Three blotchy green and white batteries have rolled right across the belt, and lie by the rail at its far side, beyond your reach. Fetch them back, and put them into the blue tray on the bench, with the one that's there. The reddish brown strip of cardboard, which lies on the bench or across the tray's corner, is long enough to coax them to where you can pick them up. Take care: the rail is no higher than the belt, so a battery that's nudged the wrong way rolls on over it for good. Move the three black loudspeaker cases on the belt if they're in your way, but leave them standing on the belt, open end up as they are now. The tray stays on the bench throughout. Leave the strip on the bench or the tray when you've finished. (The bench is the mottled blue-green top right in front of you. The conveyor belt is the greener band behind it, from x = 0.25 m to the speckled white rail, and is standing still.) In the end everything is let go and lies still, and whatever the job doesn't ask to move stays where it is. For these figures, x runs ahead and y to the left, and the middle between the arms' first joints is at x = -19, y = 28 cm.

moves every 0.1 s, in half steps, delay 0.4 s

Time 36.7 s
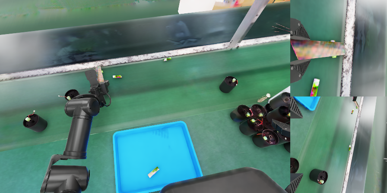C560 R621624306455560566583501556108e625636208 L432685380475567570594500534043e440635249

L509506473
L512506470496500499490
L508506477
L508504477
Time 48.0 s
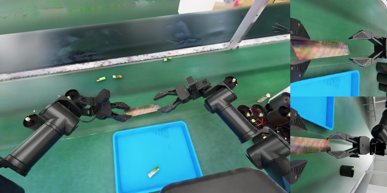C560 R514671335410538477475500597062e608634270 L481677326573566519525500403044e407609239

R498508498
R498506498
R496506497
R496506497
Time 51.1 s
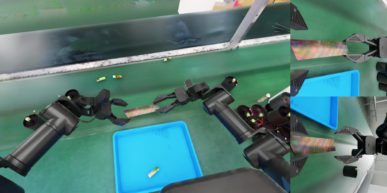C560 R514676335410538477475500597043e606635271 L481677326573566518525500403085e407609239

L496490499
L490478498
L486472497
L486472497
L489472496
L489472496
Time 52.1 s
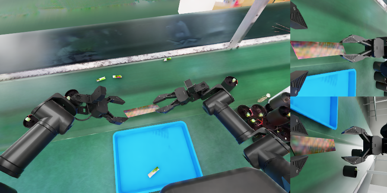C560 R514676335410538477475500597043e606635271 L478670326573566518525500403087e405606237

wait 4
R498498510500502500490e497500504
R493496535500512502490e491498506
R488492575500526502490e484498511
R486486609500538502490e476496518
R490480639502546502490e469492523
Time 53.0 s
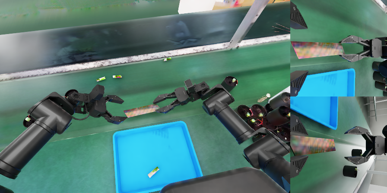C560 R514676335410538477475500597043e605635271 L477668326573566518525500403087e404605236

R499478657500554502490e464488528
R513478671498562502490e460486529
R526480674498564500490e457482533
R540486668496566499490e453478534
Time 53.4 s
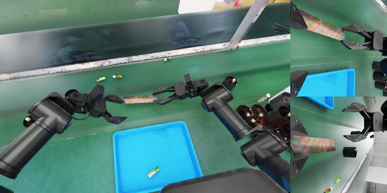C560 R512674352407537497496500600043e602634273 L477668326573566518525500403087e404605236

R552492656493566497490e451476534
R560500637491564496490e451474534
R562504615489562496490e451470532
R565512589487556493490e454470528
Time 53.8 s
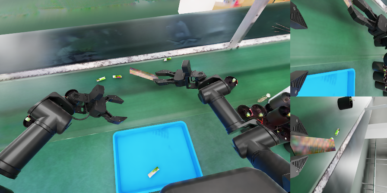C560 R516671387415538537540501592043e594631279 L477668326573566518525500403087e404605236

R559514566487550492490e457470524
R554516547488544490490e461472521
R542518528488536490490e466474518
R532514516489528492490e473476515
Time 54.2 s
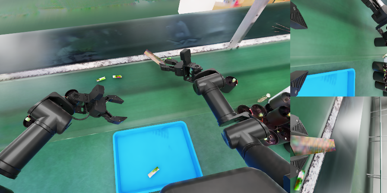C560 R530673414442545568577503563043e585626285 L477668326573566518525500403087e404605236

R521510506491520494490e480482510
R510506502494512497490e487490506
R502504500e491494502
R498504498
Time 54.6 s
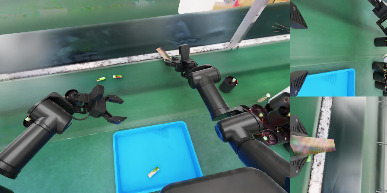C560 R541676423468554578593501537043e578621289 L477668326573566518525500403087e404605236

R498504498
R496502497
R496504497
hold
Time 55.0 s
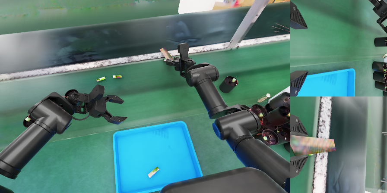C560 R544677424476557578595500530043e576619290 L477668326573566518525500403087e404605236

hold
hold
hold
hold
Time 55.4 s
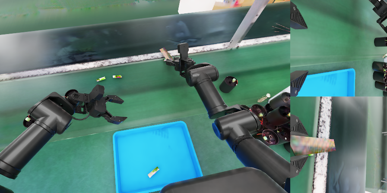C560 R543677424475557578595500530043e576619290 L477668326573566518525500403087e404605236

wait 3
R500512502
R500524500
R500520500
R498516502
R497520504
R498520500
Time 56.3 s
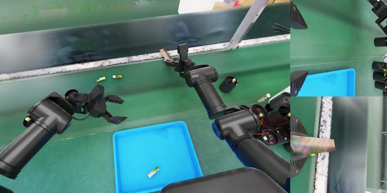C560 R543679424476557578595500530043e575619291 L477668326573566518525500403087e404605236

R503510486
R507506475
R512506468e549552466
R512506478e542526483
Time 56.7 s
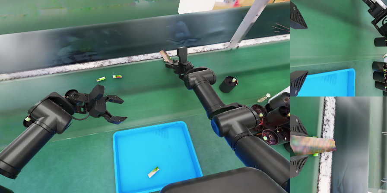C560 R543683424475557579595500530043e574617292 L477668326573566518525500403087e404605236

R512508478
R509506473
R512508468
R510508478
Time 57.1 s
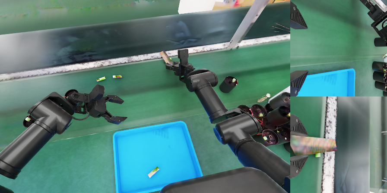C560 R544683420475557579596501529043e579624287 L477668326573566518525500403087e404605236

R510508478
R511508472e536514482
R514508468e541516479
R510508478
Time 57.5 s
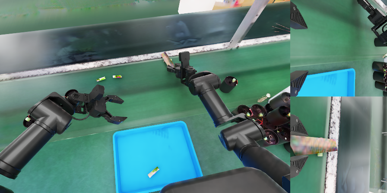C560 R545683416475556579595500530043e584629283 L477668326573566518525500403087e404605236

R509508475
R509508471
R512508468
R508508477
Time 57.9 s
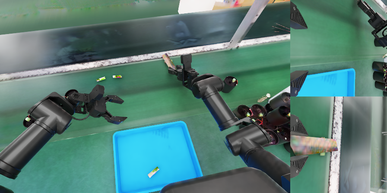C560 R547683411475556579595500530043e590632280 L477668326573566518525500403087e404605236

R509506475
R511506472e530508483
R512506468e532508480
R510506478
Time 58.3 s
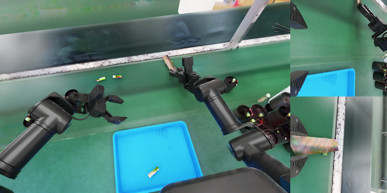C560 R548683407475556579595500530043e593635276 L477668326573566518525500403087e404605236

R506506477
R507506473
R510506467496500499490
R508506477
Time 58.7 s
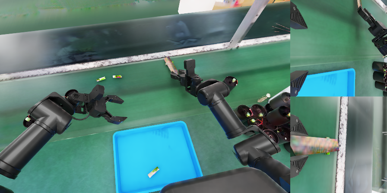C560 R550684403476557579596500530043e597636273 L477668326573566518525500403087e404605236

R508504477
R509504471
R510506467
R508506477
